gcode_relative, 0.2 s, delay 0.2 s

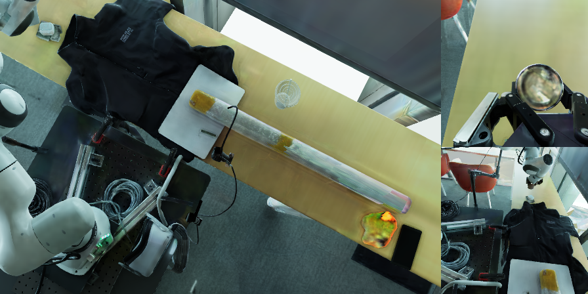R 530 651 80, -6 59 -80, 99 10 0, 61. Camera 289 -334 1480, 12 6 -99, 49 -87 1

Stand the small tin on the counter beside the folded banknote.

G91 G1 X-0.1 Y0.1 Z-0.5 A0.0 B0.0 C0.0 S50.6
